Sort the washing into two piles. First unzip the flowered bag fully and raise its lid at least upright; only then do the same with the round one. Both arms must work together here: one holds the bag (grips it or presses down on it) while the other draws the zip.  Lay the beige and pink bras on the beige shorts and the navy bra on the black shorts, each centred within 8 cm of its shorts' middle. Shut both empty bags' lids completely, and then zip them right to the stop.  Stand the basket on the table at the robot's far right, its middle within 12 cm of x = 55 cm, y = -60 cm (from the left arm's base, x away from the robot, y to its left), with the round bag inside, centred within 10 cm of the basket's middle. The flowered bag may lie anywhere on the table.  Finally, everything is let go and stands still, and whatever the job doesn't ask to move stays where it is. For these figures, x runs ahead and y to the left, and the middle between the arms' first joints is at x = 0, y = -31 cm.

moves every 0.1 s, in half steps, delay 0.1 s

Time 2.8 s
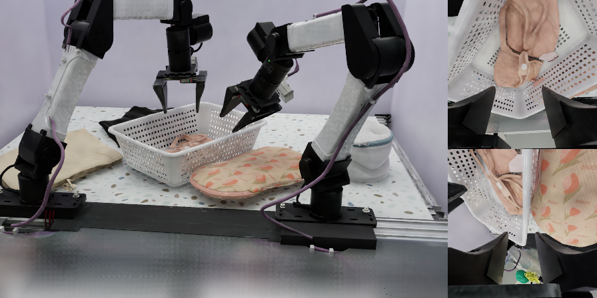C521 R503599540459582540559557443047 L472601569505600506600495496076

L501488484
L501488486
L503488488
L503490490
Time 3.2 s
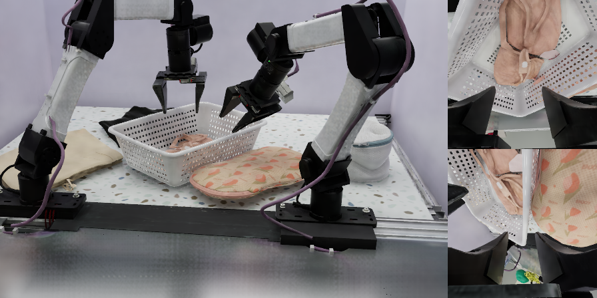C521 R502599540459582540559557443047 L472601568505600505600496496076

L501494492
L497500494
L496502498
hold
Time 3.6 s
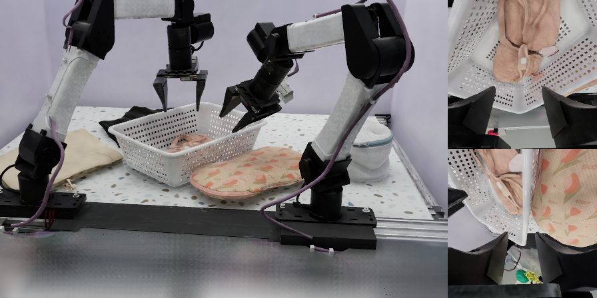C521 R502599540459582540559557443047 L472600567504600503600496496076

hold
hold
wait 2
R497514506 L504530500500502500500
R493528513 L508560499500506500500
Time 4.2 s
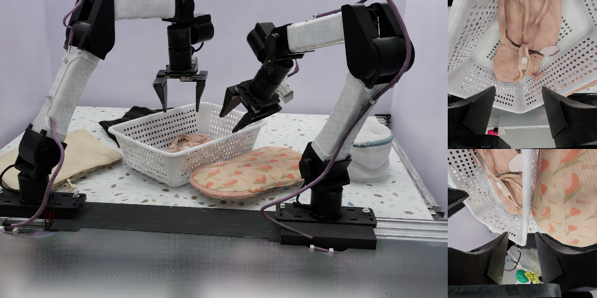C521 R502599540459582540559557443047 L472600566504600503600496496076

R491538517 L512582497500508500500
R490540521 L514594495502510498500
R486532525 L522592498506510495500
R486526527 L524588500505512494500
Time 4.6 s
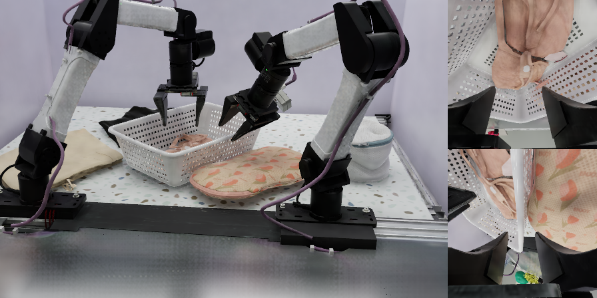C521 R502606541460583538560555442047 L472611565502600500600498495076

R488516523 L520560504507510493500
R488514519 L517554507505510494500
R488512519 L512552505504508496500
R487514517 L508554501502508498500
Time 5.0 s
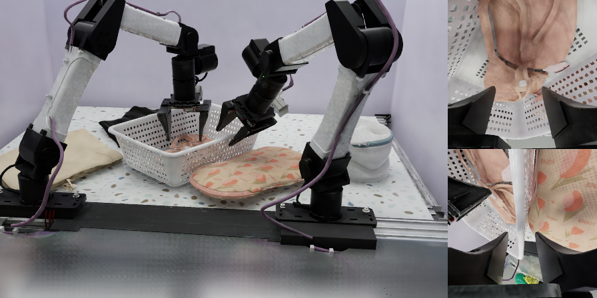C521 R500609544459583539559556442047 L474620565504600502600496493076

R489514513 L504552498502508500500
R491508509 L502540496502508500500
R491508509 L502532496502508500500
R491510509 L502530496502508500500
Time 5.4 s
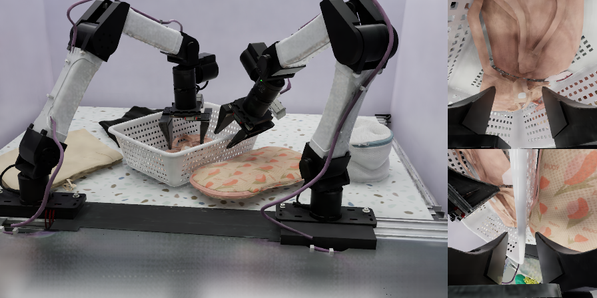C521 R499611545459582539559557443047 L475625565504600503600496493076

R491514511 L499532494500508502500
R493514511 L495536492498508502500
R493512511 L495540492498508502500
R493510509 L495544492498508502500
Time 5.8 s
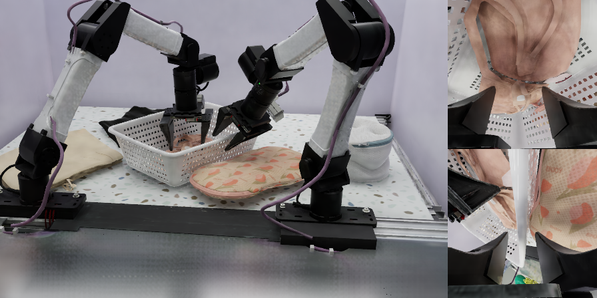C521 R498613546459582539559557443047 L476626566505600503600495492076

R495506506 L497536492500506502500
R497504506 L497522494500506500500
R496500504502502500495 L498516496502506502495
R498500504500502498495 L498516496502506502495
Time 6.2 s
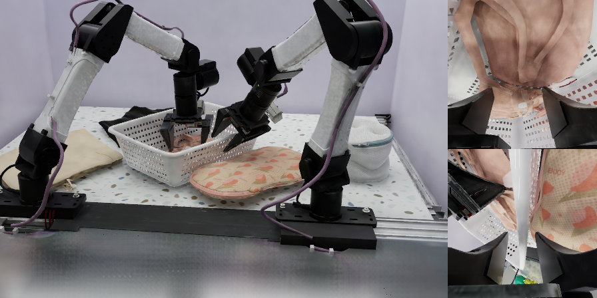C521 R497614547458582539559557443047 L476629565505600502600495492076

R498502502500500498494 L498516496502506502495
R500502502500500498494 L498516496502506502494
R500500502500500500494 L498516496502504502495
R500498504502500500494 L498514498502502500494
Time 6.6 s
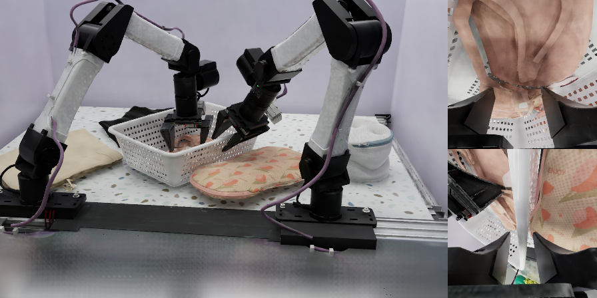C521 R497615547458582539559557443039 L476630565505600502599495490072

R500496504502500500494 L498508498500500500494
R498496504502500500494 L498504498500500500495
R498496504502500500494 L500500498500500500494
R500498502502500500494 L500500498500500500494
